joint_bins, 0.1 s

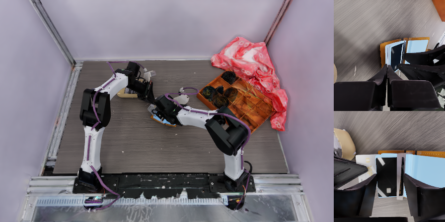R joints 45 110 68 -11 28 77, 363 -4 43, 70 5 -71, -45 -74 -50, 56. L joints -17 135 108 -47 45 -1, 413 50 49, -3 -74 -68, -38 -62 69, 0. Camera -158 -29 966, 49 1 -87, -1 -100 -2

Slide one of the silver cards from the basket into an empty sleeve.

128 128 128 128 128 128 159 128 128 128 128 128 128 0
